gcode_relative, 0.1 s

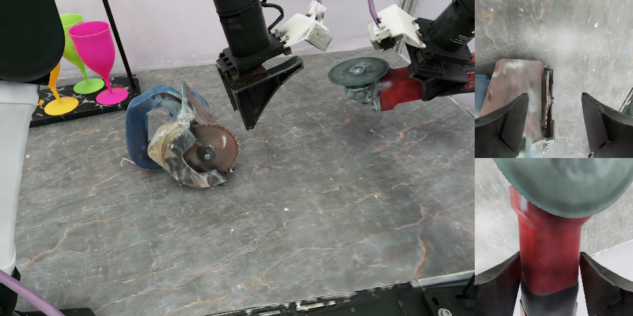R 349 -319 143, 35 24 -90, 93 -5 35, 62. L 281 -6 151, -6 -27 -96, -97 -21 12, 63. Camera -144 24 441, 73 -2 -68, -6 -100 -4

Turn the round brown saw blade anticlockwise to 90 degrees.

T1 G91 G1 X0.0 Y0.0 Z0.0 A0.0 B0.0 C0.0 S20.9
T2 G91 G1 X0.3 Y-2.8 Z-10.6 A1.5 B0.0 C-0.2 S61.8
